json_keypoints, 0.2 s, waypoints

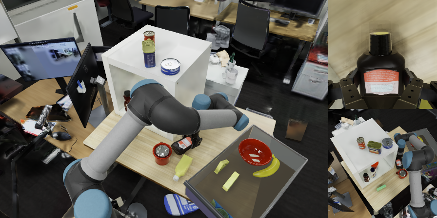R 541 -136 22, -11 9 -99, -50 -87 -3, 65. Camera -135 -339 975, 62 32 -71, 46 -89 0
{"arm": {"points": [554.5, -147.7, 141.0, 562.0, -99.6, 23.4, 520.0, -173.2, 21.2]}}

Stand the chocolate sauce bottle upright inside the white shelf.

{"arm": {"points": [546.7, -154.1, 188.7, 546.1, -123.8, 70.4, 523.7, -163.0, 69.1]}}
